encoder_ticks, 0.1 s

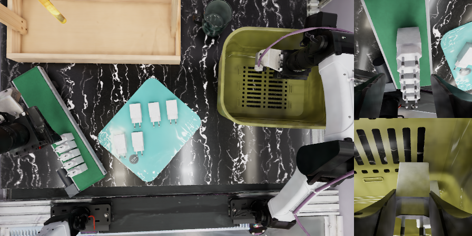R joints -7 139 126 -74 4 -94, 476 -413 69, 5 -7 -100, 100 -7 5, 36. L joints 9 91 78 -71 1 -13, 267 341 156, 12 1 -99, 38 -93 4, 56. Camera 313 0 741, 1 -4 -100, -2 -100 4
1968,3635,3481,1205,2093,984,36,2155,3078,2933,1244,2057,1897,56

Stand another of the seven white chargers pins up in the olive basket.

1960,3643,3492,1239,2104,980,25,2155,3078,2933,1244,2057,1897,56
